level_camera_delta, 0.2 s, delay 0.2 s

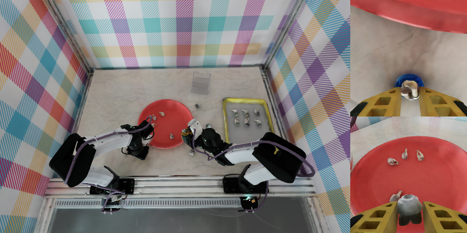R 32 849 405, -68 39 62, 70 8 71, 23. L -193 927 317, -1 100 -1, 91 0 -42, 17. Camera 946, -2 86 50, 100 2 0

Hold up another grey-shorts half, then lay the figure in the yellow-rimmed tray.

R499497500501500501477 L500500500500500500483
